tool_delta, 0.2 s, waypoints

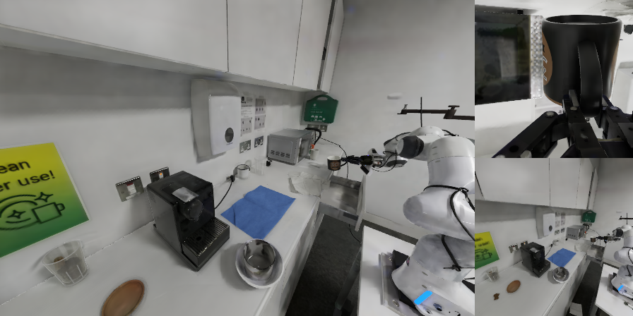R 806 414 1054, -94 8 33, -33 4 -94, 19. Camera 544, 0 36 93, 100 0 0

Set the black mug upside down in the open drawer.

R470556489513529490482
